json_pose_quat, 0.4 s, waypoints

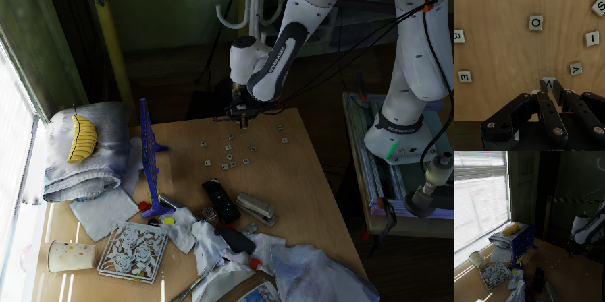R 477 -82 42, -2 0 -100, 97 24 -2, 17. Camera 483 876 1020, 4 -65 -76, -100 -6 0
{"arm": {"position": [0.477, -0.082, 0.042], "rotation": [0.009, -0.618, -0.786, 0.008], "gripper": 0.017}}

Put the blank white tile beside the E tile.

{"arm": {"position": [0.407, -0.095, 0.052], "rotation": [0.003, -0.182, -0.983, 0.005], "gripper": 0.000}}
